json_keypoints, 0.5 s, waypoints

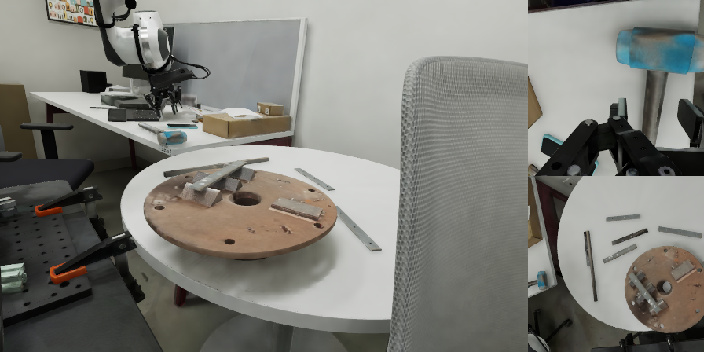R 519 618 110, 25 21 -94, -96 -8 -27, 48. Camera 150 -499 298, 57 75 -34, 81 -58 9
{"arm": {"points": [488.4, 593.1, 223.6, 551.1, 621.1, 119.5, 486.1, 615.5, 100.9]}}

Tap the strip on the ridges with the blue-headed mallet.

{"arm": {"points": [497.6, 613.0, 221.0, 559.0, 642.5, 116.6, 494.7, 633.5, 98.1]}}
